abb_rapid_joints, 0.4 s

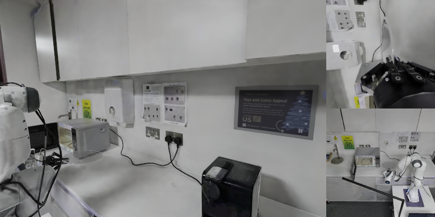R joints 93 -1 -11 -150 -85 100 60, 355 -295 94, -12 -97 -19, 2 19 -98, 11. Camera -760 80 555, 63 -77 -13, -78 -63 -1
MoveAbsJ [93.4,-0.8,-11.2,-150.4,-84.9,99.6,59.7], vmax, fine, tool0;
g_MoveTo 11.1;

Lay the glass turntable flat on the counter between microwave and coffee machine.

MoveAbsJ [88.0,-4.1,-16.4,-153.7,-90.8,104.8,59.0], vmax, fine, tool0;
g_MoveTo 0.2;
